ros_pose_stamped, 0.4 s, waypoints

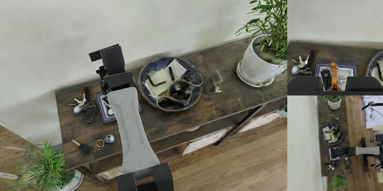R 547 -20 145, 67 7 -74, 11 -99 0, 8. Camera 152 3 757, 47 -16 -87, -32 -95 0
pose: {position: {x: 0.5470, y: -0.0196, z: 0.1449}, orientation: {x: -0.931, y: -0.050, z: -0.361, w: 0.019}}
gripper: {position: 0.0081}

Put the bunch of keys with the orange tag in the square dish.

pose: {position: {x: 0.5305, y: -0.0549, z: 0.0901}, orientation: {x: -0.955, y: 0.001, z: -0.296, w: 0.003}}
gripper: {position: 0.0000}
